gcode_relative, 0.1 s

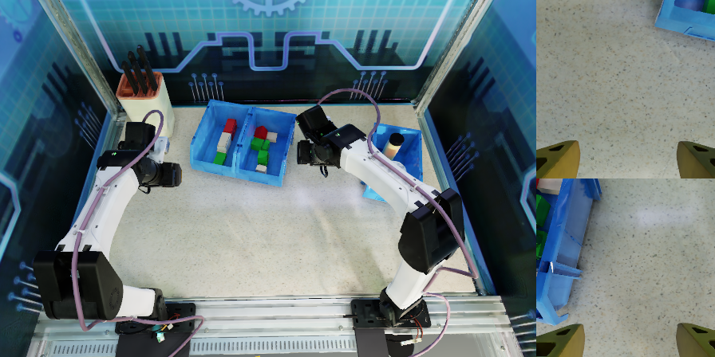R 396 -122 180, 52 -1 -85, -2 -100 -1, 54. L 336 295 170, 42 0 -91, -1 -100 0, 54. Camera -118 22 918, 51 -2 -86, -2 -100 1

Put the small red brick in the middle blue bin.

T1 G91 G1 X-10.1 Y-8.5 Z0.1 A0.1 B0.9 C0.6 S53.6
T2 G91 G1 X0.0 Y0.0 Z0.0 A0.0 B0.0 C0.0 S54.3
